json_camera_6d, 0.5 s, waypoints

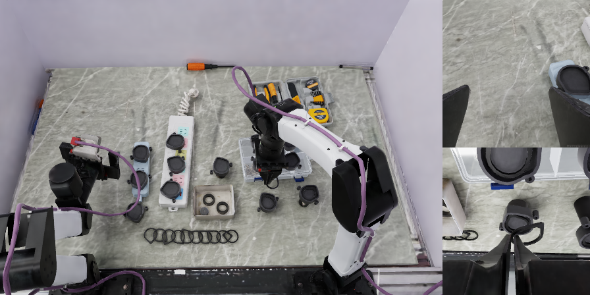R 122 83 971, -2 49 87, 100 -3 5, 4. L -333 10 1000, 12 -75 65, 98 18 3, 88. Camera 976, 1 -51 -86
{"right": {"position": [0.122, 0.083, 0.971], "rotation": [-0.049, -0.871, 0.488, 0.998, -0.031, 0.046], "gripper": 0.004}, "left": {"position": [-0.333, 0.010, 1.000], "rotation": [0.138, -0.633, -0.762, 0.984, 0.177, 0.031], "gripper": 0.088}}

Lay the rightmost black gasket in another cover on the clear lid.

{"right": {"position": [0.164, 0.034, 0.993], "rotation": [-0.086, -0.868, 0.489, 0.995, -0.053, 0.081], "gripper": 0.000}, "left": {"position": [-0.333, 0.010, 0.999], "rotation": [0.138, -0.632, -0.763, 0.984, 0.178, 0.031], "gripper": 0.088}}
